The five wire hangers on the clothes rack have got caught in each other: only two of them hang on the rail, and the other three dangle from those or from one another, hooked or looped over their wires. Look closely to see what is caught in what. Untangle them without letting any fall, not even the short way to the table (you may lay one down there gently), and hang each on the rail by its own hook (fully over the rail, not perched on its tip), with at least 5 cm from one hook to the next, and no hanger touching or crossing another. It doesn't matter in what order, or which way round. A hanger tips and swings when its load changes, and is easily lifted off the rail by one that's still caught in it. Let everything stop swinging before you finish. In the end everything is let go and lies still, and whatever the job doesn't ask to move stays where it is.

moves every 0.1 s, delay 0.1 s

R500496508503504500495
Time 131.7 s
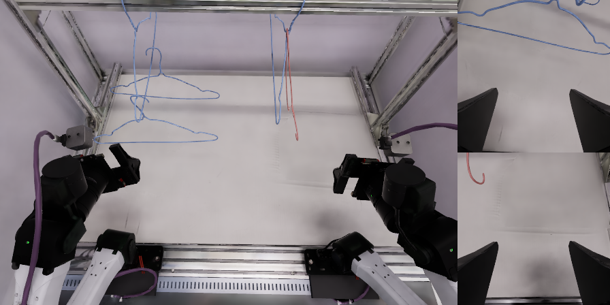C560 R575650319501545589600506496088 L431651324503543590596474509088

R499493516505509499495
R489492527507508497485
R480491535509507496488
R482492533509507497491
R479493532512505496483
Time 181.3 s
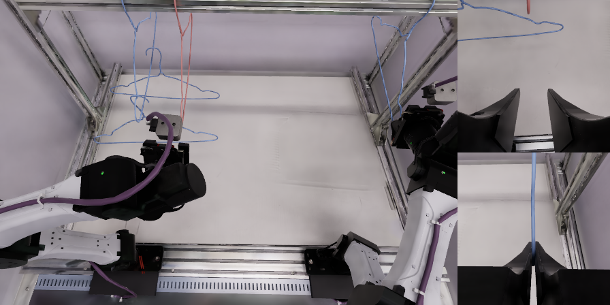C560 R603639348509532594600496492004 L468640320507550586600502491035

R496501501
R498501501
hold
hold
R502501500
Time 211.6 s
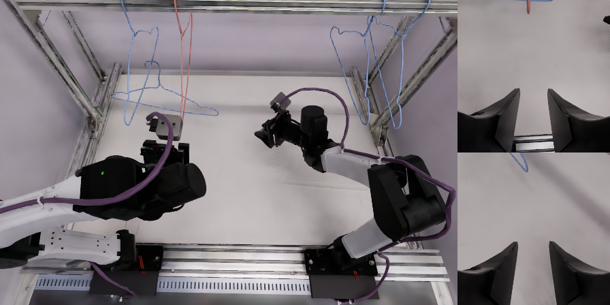C560 R521682372424529559562503578040 L468640320507550586600502491035

R468495521508482503500
R468496519508482503500
R467498519507481503500
R465500524507480503500
R464506523505480502500
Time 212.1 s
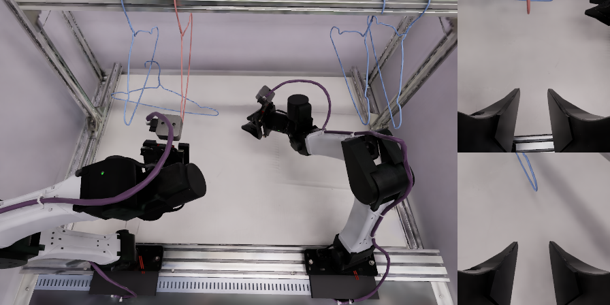C560 R510685382414525545547502588040 L468640320507550586600502491035

R468508518504481501500
R471506514503483501500
R475506510502484501500
R480507506501486501500
R485506503500489500500
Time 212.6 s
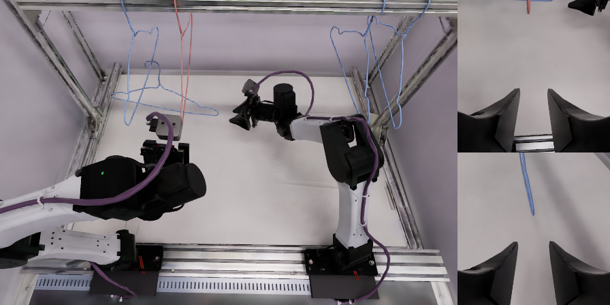C560 R499689391407521531532498595040 L468640320507550586600502491035

R487505501499490500500
R488504500499491500500
R488503501500492500500
R489504501500492500500
R489505500499492500500
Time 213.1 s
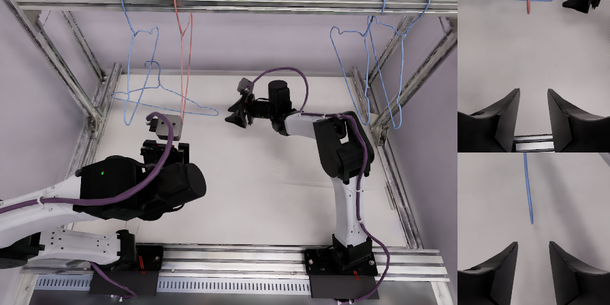C560 R496691393405520525525498597040 L468640320507550586600502491035

R489505501499492500500
R491503500499493500500
R493503498499494500500
R495502497499495500500
R496500497499496500500
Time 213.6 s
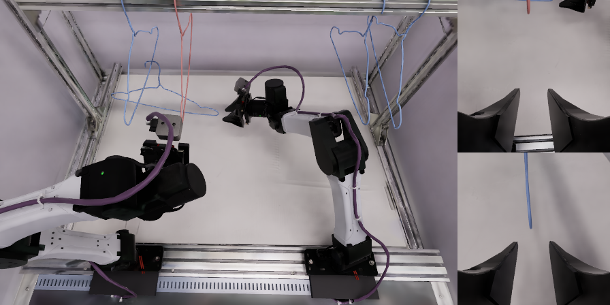C560 R493692394405520522522498598040 L468640320507550586600502491035

R496500497499496500500
R496500497499496500500
R497501498499496500500
R498502498
R500502498
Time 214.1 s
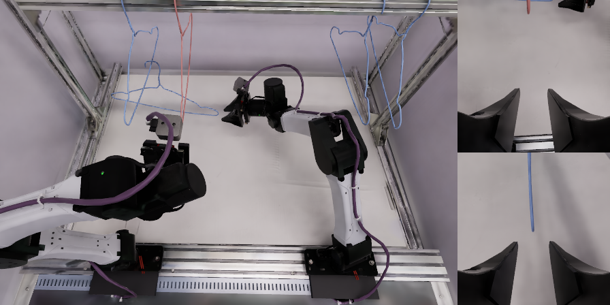C560 R492692394404520519519498598040 L468640320507550586600502491035

hold
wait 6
R498500502
R495501504501502500500
R488502505
R481505507
